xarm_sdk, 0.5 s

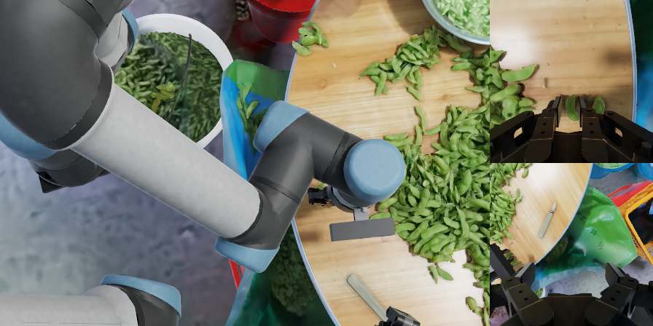R 331 -227 309, 0 -1 -100, -65 -76 0, 85. L 421 -5 23, 1 0 -100, -98 21 -1, 21. Camera 223 -82 1061, 6 18 -98, 95 -30 0
right.set_servo_cartesian([330.9, -227.2, 308.9, 179.8, -0.3, -40.4])
right.set_gripper_position(849)
left.set_servo_cartesian([421.4, -5.3, 22.8, -179.6, 0.0, -101.9])
left.set_gripper_position(208)

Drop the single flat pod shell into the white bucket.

right.set_servo_cartesian([330.8, -227.1, 308.8, 179.8, -0.3, -40.4])
left.set_servo_cartesian([420.4, -5.2, 22.5, -179.8, 0.1, -102.0])
